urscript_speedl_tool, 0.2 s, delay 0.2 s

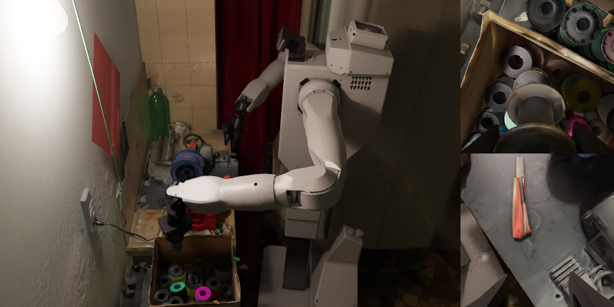R -2 1180 1804, -33 85 -42, -79 0 62, 43. L -191 1052 1037, -12 98 18, 87 2 49, 52. Camera 1379, 0 56 83, 100 0 0

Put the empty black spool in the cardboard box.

speedl(in_tool([0.000, 0.000, 0.000, 0.00, 0.00, 0.00]), a=5) # right
rq_move(131) # right
speedl(in_tool([-0.016, 0.016, 0.108, -0.04, 0.02, 0.02]), a=5) # left
rq_move(224) # left
